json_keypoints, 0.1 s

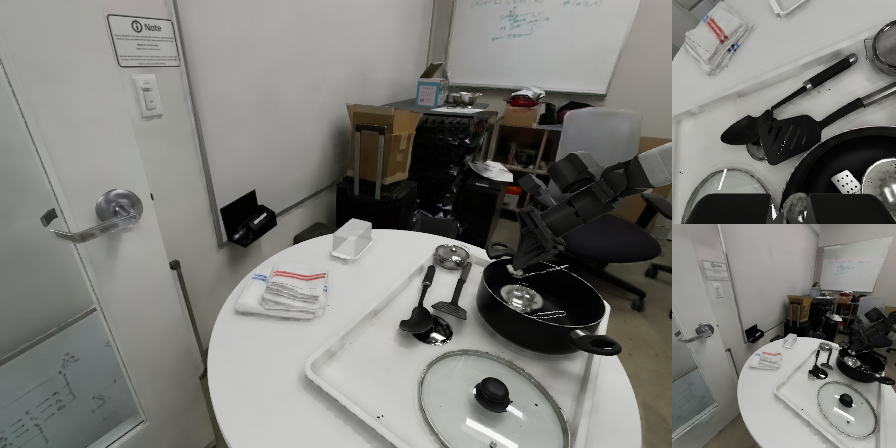R 478 -94 184, 62 25 -74, -11 -91 -40, 1. Camera 346 590 579, 62 -64 -46, -71 -70 1
{"arm": {"points": [402.7, -124.1, 273.1, 478.7, -84.3, 188.5, 476.4, -103.8, 179.9]}}

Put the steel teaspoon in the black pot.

{"arm": {"points": [387.9, -132.6, 296.9, 466.0, -102.3, 210.3, 464.3, -121.3, 204.4]}}
